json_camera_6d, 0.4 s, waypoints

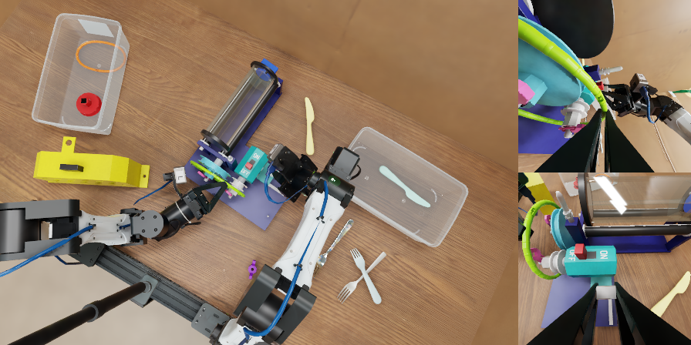R 41 -13 853, -60 -31 74, 58 -81 13, 22. L -89 33 822, 82 -54 16, 20 2 -98, 6. Camera 959, 0 -16 -99
{"right": {"position": [0.041, -0.013, 0.853], "rotation": [-0.559, -0.504, -0.659, 0.576, -0.807, 0.128], "gripper": 0.022}, "left": {"position": [-0.089, 0.033, 0.822], "rotation": [-0.530, -0.839, -0.122, 0.199, 0.016, -0.980], "gripper": 0.006}}

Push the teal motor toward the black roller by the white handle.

{"right": {"position": [0.027, -0.022, 0.855], "rotation": [-0.547, -0.503, -0.670, 0.570, -0.809, 0.142], "gripper": 0.000}, "left": {"position": [-0.096, 0.028, 0.829], "rotation": [-0.514, -0.851, -0.107, 0.180, 0.015, -0.984], "gripper": 0.000}}
